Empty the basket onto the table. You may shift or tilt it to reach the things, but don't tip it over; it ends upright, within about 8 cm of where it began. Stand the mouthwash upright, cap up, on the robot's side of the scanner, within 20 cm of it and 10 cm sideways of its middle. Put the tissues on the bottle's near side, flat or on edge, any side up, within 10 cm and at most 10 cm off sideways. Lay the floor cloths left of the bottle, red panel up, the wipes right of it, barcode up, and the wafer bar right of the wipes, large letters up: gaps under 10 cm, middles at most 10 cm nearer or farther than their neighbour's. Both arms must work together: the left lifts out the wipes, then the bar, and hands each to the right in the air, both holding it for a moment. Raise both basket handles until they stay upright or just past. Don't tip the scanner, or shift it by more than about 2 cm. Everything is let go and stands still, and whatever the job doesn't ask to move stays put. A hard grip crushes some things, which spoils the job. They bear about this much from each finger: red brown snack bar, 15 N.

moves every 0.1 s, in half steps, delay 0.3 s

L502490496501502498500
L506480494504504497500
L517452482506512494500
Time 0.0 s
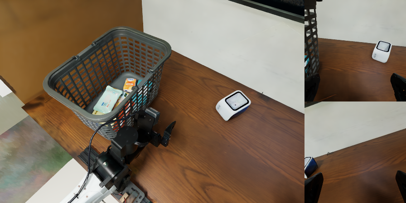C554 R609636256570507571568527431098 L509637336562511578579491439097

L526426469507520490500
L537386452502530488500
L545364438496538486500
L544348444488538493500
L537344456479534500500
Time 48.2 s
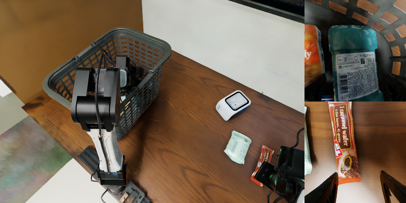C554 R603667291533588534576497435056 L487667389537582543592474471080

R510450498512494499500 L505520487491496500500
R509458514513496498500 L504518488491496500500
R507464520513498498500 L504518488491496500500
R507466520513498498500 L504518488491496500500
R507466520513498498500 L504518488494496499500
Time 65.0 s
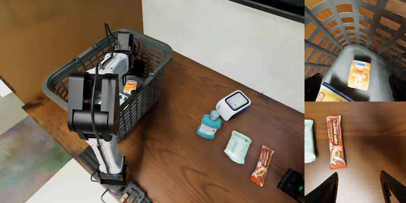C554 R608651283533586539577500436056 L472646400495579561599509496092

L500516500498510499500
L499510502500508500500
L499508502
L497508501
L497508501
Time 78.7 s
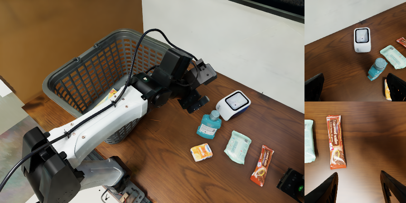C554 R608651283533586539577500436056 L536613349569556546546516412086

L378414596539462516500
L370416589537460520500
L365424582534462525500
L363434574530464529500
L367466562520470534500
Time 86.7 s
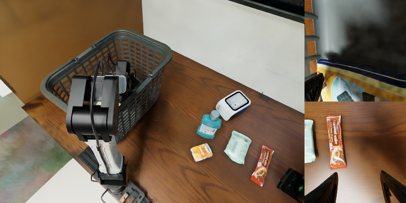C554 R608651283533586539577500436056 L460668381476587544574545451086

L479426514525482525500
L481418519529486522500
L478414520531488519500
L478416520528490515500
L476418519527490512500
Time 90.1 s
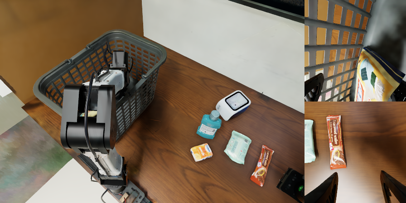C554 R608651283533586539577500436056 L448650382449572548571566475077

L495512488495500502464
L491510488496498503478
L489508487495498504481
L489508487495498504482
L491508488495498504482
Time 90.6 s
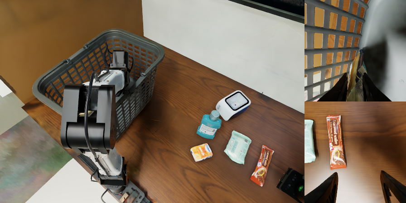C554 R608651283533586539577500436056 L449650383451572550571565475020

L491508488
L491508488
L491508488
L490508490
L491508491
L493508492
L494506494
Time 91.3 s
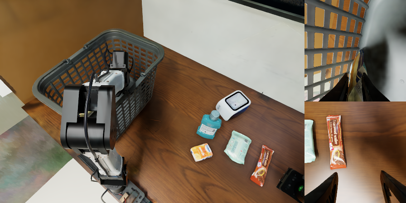C554 R608651283533586539577500436056 L448650383451572550571566475018

L496504495
L496504495
L497504496
hold
hold
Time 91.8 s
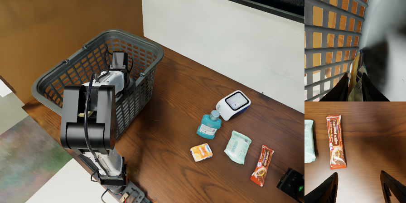C554 R608651283533586539577500436056 L448650382450571549571566475018

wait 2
L504496502
L507490504
L518474509501500498490
L527456517
L541422533511500492490
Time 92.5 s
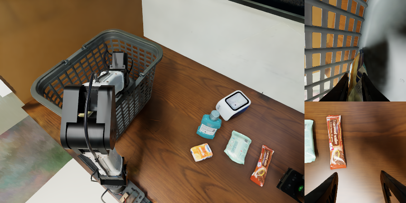C554 R608651283533586539577500436056 L447650382450572548570567475018

L550392552520498488490
L558358570529500484490
L563340577535502482490
L570334569533508486490
L576336561531514489490
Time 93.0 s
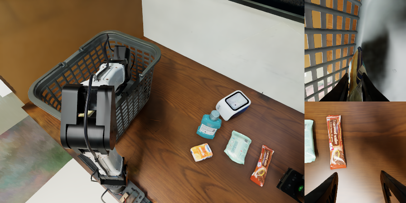C554 R608651283533586539577500436056 L450644380450576541573563471018

L589344550528520499490
L598348541528524506490
L611358526526528514490
L619366516524530519490
L626376502521532525490
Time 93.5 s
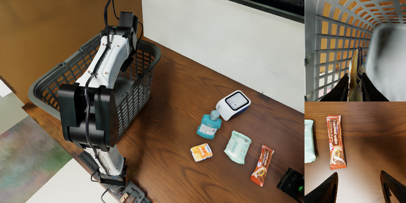C554 R608651283533586539577500436056 L460617387454573550573564474018

L632384496520534527490
L633394485522536527490
L635400477522536527490
L633410467520536527490
L636416462520536527490
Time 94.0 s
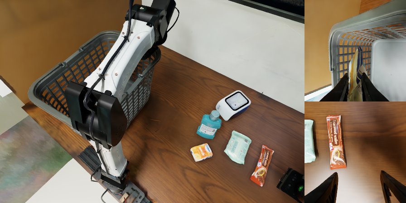C554 R608651283533586539577500436056 L483598386457563564556575464017

L636426457521536525490
L638434454519536524490
L638450449518534521490
L638464449516534520490
L638484449513532518490
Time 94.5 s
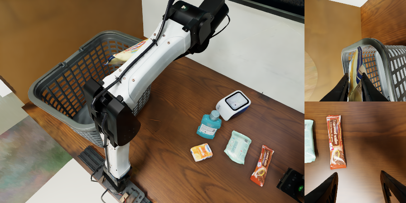C554 R608651283533586539577500436056 L510588378464552578530585457017

L636500450511530517490
L632516453509526509490
L630528452507524504490
L622540459506516494490
L617548463506510485490
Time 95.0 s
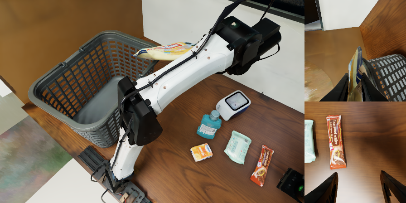C554 R608651283533586539577500436056 L537590368475545586505589455017

L596562486504498475490
L580572502504488468490
L555580529503476461490
L533586549500468457490
L506590565500460457490
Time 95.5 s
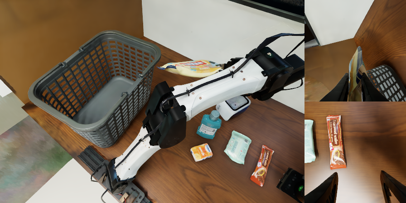C554 R608651283533586539577500436056 L557607363480547586499588452017

L492588570500456457490
L487592559502456458490
L488596548501458460490
L475592534502456467490
L459596526500454475490
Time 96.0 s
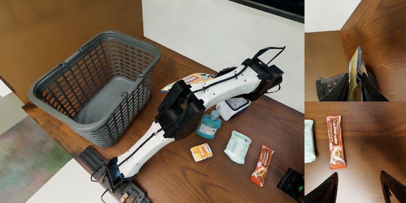C554 R608651283533586539577500436056 L556630376466553578524585452017

L451588519503458481490
L446578516505462487490
L461568513507472490490
L477564513508482493490
L497558505507492495490
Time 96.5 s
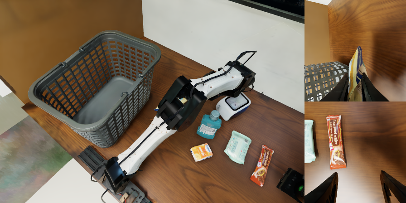C554 R608651283533586539577500436056 L544649384451559564547580463017

L508550498
L515532497
L517528493
L518524492
L518524492498502495490
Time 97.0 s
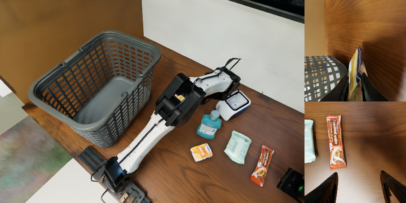C554 R608651283533586539577500436056 L537659387444557560551581471017

L519524490497502494490
L519522490497502494490
L519522490497500494490
L519522490497500494490
L519520490498500492490
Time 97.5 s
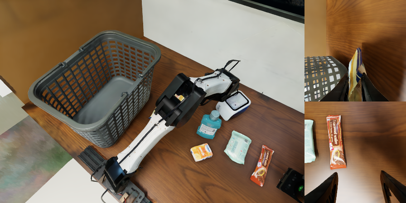C554 R608651283533586539577500436056 L537660387444556561550582472017

L518520492498500492490
L514520494497500494490
L513518493497498494490
L510512494497498494490
L507508495498498492490
L505506496498498492490
L505506496498498492490
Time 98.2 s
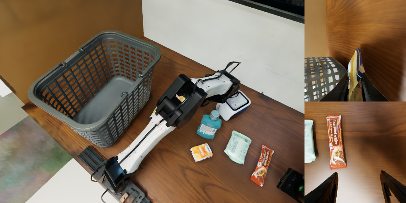C554 R608651283533586539577500436056 L538661387444555562549582472017

L503504495498498495490
L503504495498498495490
L502502496498498495490
L502502496498498495490
L502502496
L502502496
L502502496
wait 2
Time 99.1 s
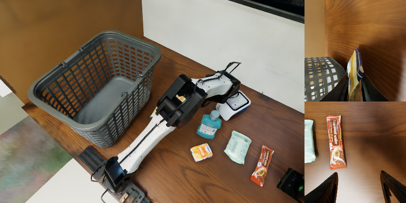C554 R608651283533586539577500436056 L538662387445556562550582471017

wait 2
L503496495
L506494492
L513492484
L520488479
L525494475
L530500478
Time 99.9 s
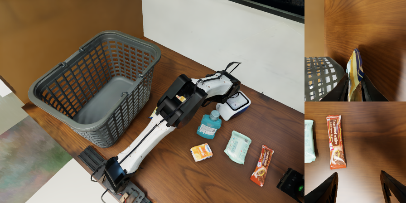C554 R608651283533586539577500436056 L538662387445556561552581472017

L526502485
L524504490503504504490
L516502495
L515502497
L513500498
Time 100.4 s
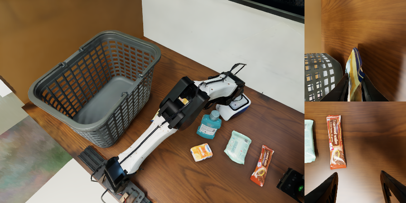C554 R608651283533586539577500436056 L541662382445559559553579471017

L513500498
L513500498
L513500498
L512500499
L509498500
L508496502
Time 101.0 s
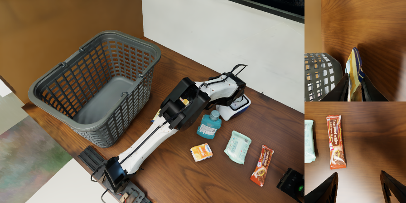C554 R608651283533586539577500436056 L541662382445558559553580471017

L505494503
L505494503
L504494505
L504494505
L503496504
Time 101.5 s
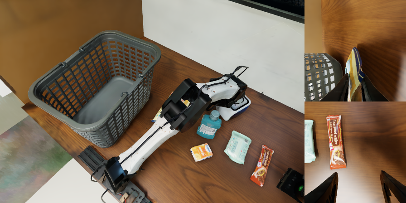C554 R608651283533586539577500436056 L542663381444558560551580470017

L500496504
L500496504
L500496504
L500496504
L500496504
L500496504
L500496504
L501496503
L501496503
L500496504
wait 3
L497498501502500501540
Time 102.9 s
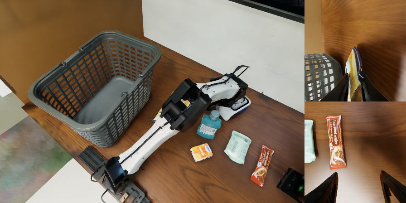C554 R608651283533586539577500436056 L543663381445558560552580470017

L497498501502500501540
L489494499500502509538
L480490503499504515512
L479490505499504515506
L484492505500504513500
L487494502499504511500
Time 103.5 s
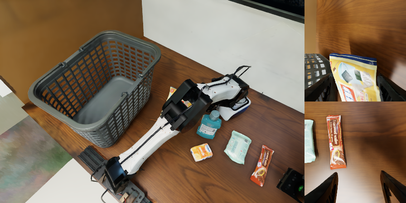C554 R608651283533586539577500436056 L546664381448561560558576472063

L490498502498502508500
L493500501
L493502501
L499500497
L504496493
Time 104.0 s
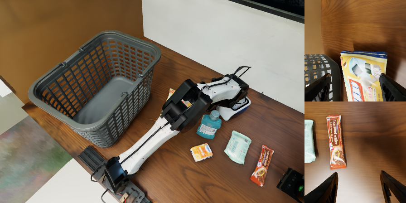C554 R608651283533586539577500436056 L544662381446558561554579471066

L515486485
L527478480
L539458482509498484500
L544444481510498478500
L532416492507496465500
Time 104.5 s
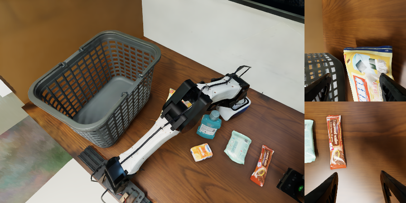C554 R608651283533586539577500436056 L543661380444557560550581469066

L516396504504492454500
L485368508495492443500
L456330515488492430500
L426318510482498424500
L414336499473508427500
